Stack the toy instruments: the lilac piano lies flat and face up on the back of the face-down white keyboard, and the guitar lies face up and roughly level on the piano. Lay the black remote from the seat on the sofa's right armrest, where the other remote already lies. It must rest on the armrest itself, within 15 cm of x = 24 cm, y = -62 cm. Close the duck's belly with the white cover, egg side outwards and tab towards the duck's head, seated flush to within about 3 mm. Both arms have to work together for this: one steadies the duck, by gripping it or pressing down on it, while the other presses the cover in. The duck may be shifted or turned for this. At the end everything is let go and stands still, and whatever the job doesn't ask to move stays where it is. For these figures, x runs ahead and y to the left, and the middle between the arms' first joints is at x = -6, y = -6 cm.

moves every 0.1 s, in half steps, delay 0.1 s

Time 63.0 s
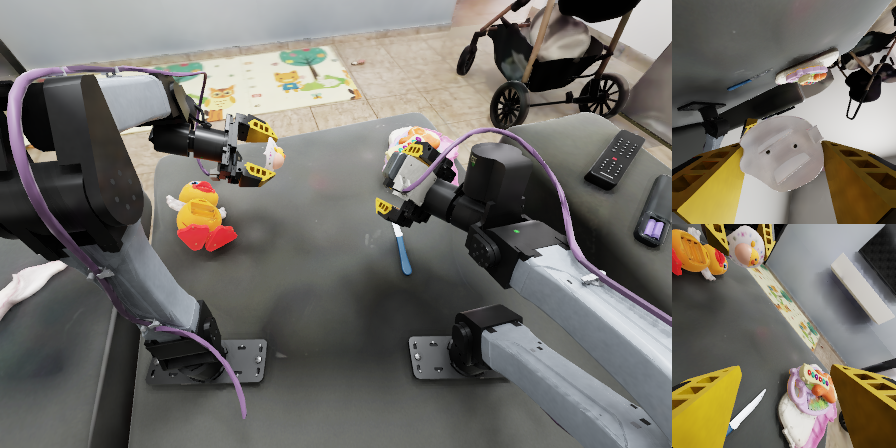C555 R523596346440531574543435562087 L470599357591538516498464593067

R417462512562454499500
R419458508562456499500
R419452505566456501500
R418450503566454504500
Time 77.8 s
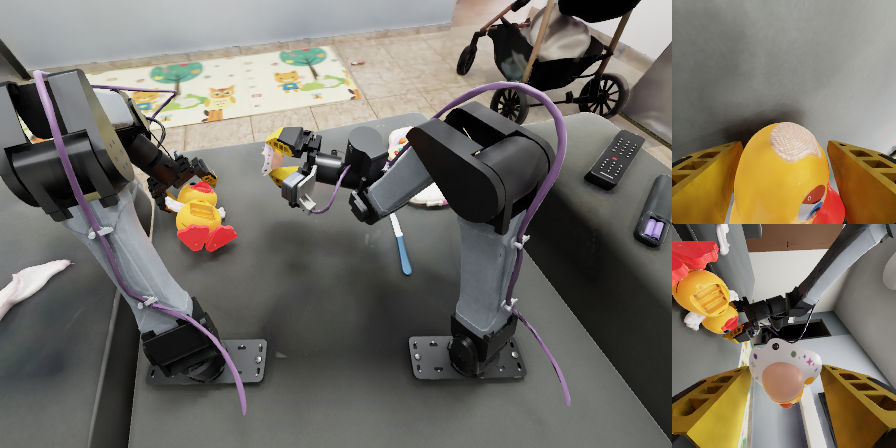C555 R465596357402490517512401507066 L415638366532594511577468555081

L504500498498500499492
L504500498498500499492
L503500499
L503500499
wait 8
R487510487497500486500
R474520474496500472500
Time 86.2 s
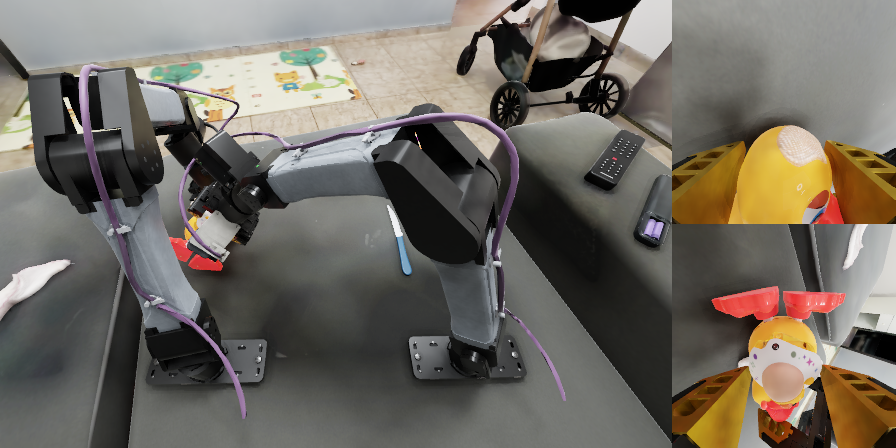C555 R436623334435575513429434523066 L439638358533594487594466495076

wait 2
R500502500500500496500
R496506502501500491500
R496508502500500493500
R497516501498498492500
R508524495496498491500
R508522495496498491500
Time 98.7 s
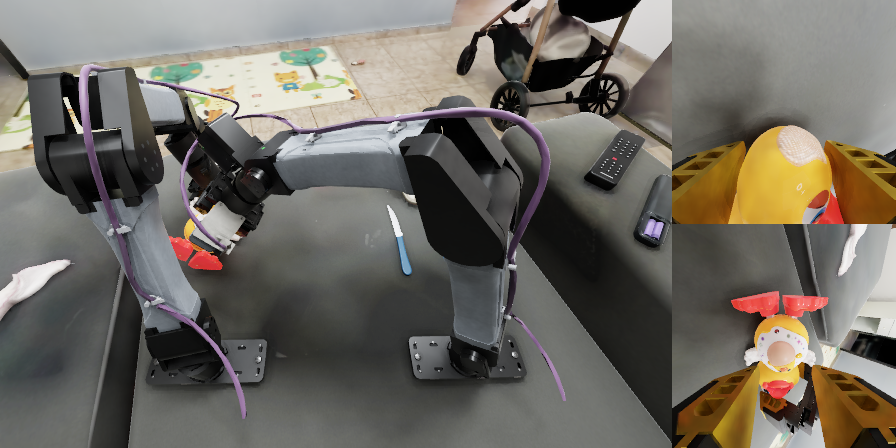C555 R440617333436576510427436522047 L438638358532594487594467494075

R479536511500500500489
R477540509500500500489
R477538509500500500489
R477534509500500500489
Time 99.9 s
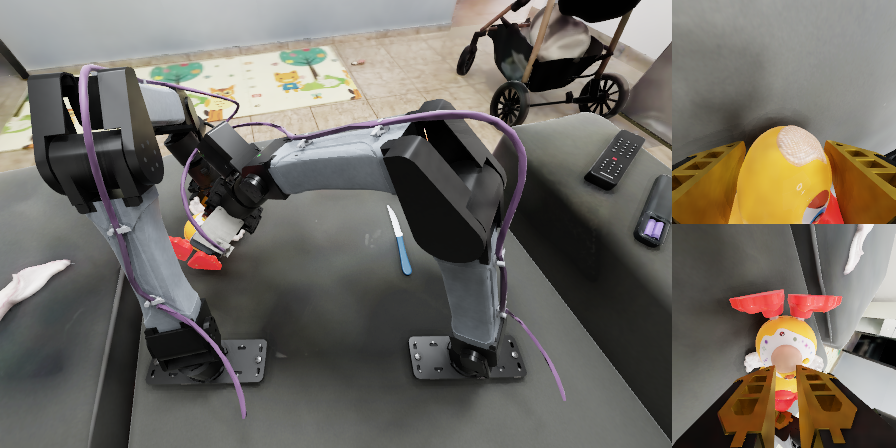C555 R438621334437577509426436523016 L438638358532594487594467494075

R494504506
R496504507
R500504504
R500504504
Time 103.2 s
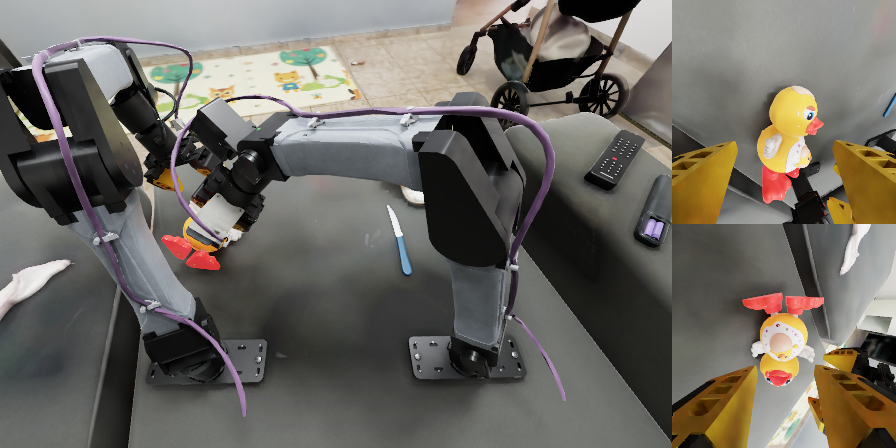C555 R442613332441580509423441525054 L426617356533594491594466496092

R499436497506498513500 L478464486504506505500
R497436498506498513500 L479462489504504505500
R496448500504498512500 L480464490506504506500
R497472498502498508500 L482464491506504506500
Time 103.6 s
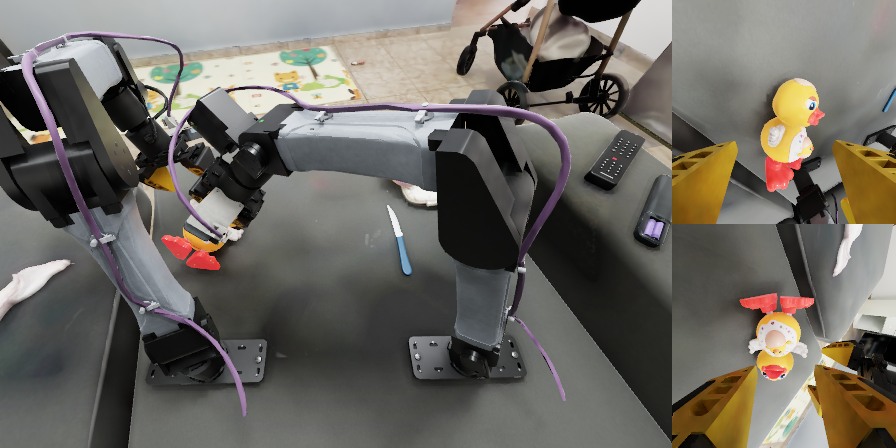C555 R442606332438578511425438523054 L424614355533594490594466495092

L481464493506504506500
R499512497 L483466494504504505500
R499512497 L484470495504504505500
R499512497 L489476495504504505500
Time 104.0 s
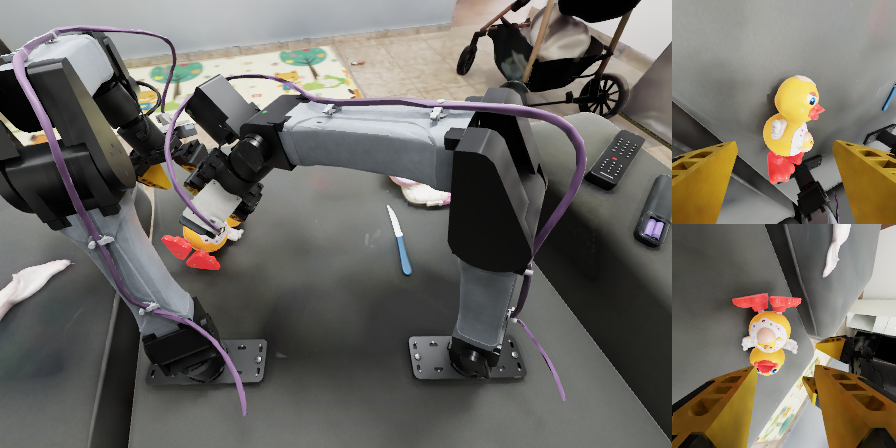C555 R442603332436576511427435522054 L423612354533594491594466495092

R499512497 L490480496504504505500
R500514500 L490480496504504505500
R502512501 L490480496504502505500
R502514501 L492482497
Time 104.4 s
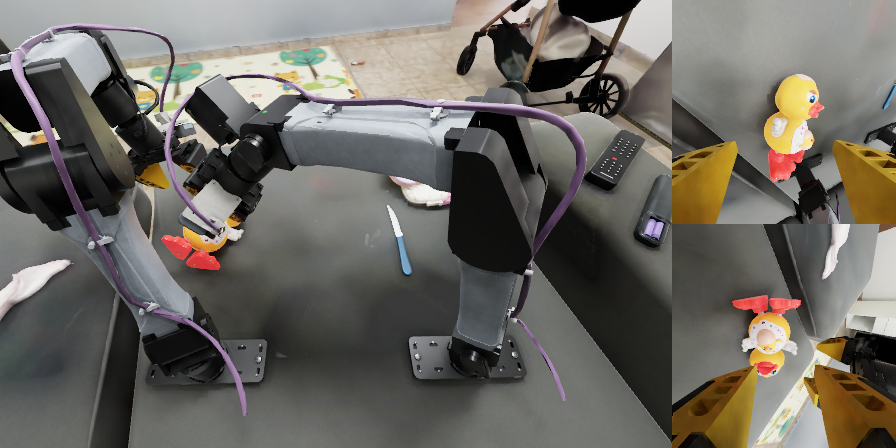C555 R442603332436576510427435523054 L422611353533594491594467494092

R500512500 L496488500
R497508501 L497494501
R496504502
R496502502
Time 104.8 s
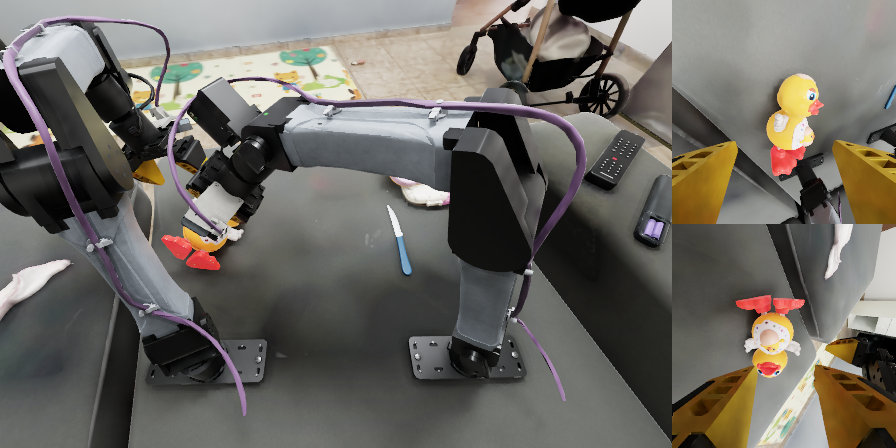C555 R443604332436577510427436523054 L421609353531595493595469493092

R496502502 L501504498
R497504501 L501504498
R497504501 L501504498
R497504501 L501504498
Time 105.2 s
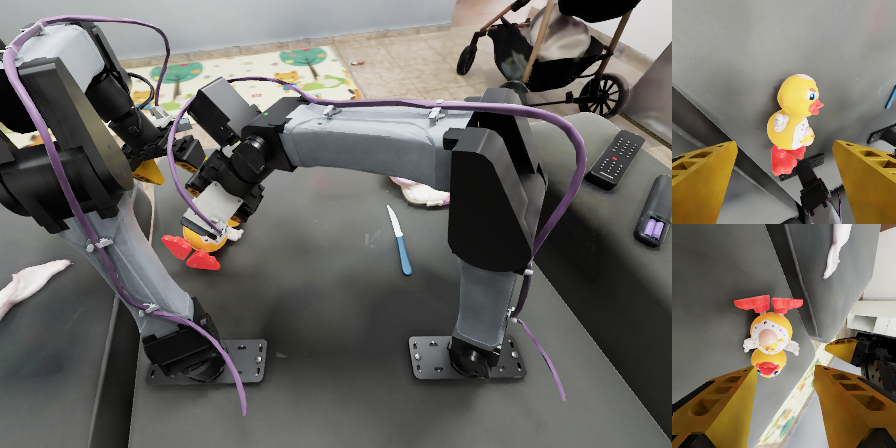C555 R442604332436576510427436523054 L421609353531595493595469492092

R498506499 L501504498
R500504500 L501504498
R500504500 L501504498
R500506500 L501504498
R500504500 L501504498
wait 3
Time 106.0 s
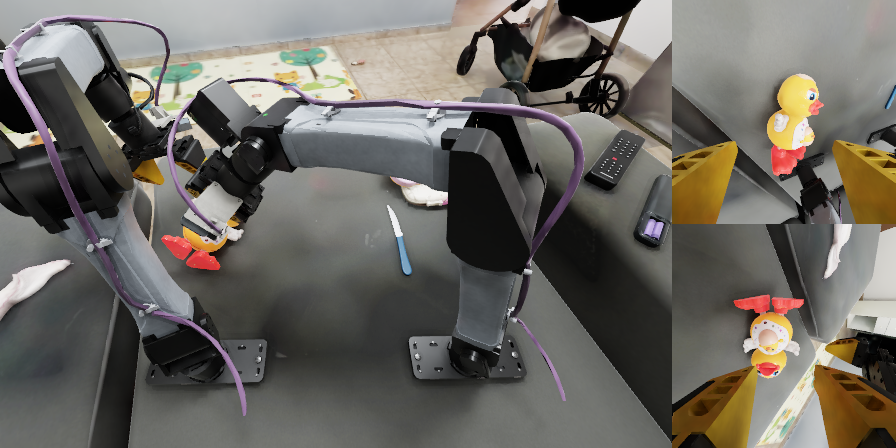C555 R442604332436576510427436523054 L421609353531595493595469492092

hold
hold
hold
hold
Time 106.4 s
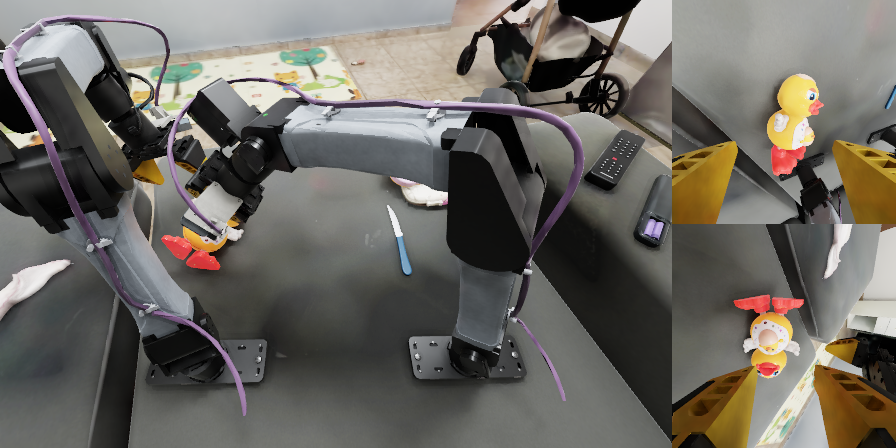C555 R442604332436576510427436523054 L421609353531595493595469492092

hold
hold
hold
hold
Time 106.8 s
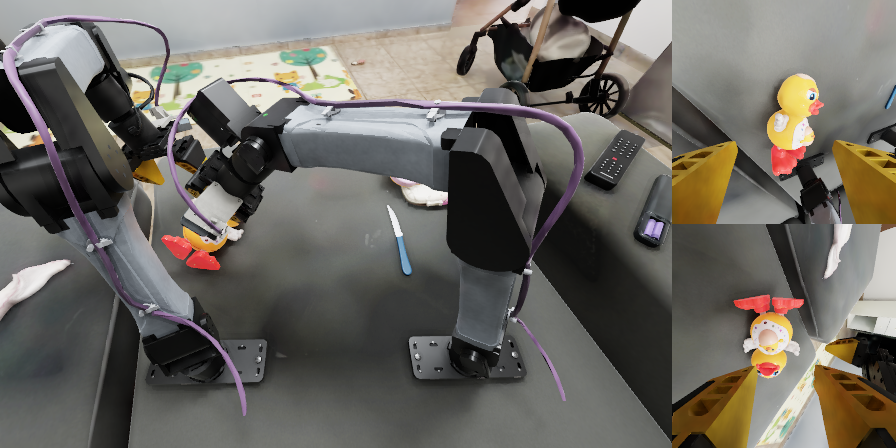C555 R442604332436576510427436523054 L421609353531595493595469492092

done
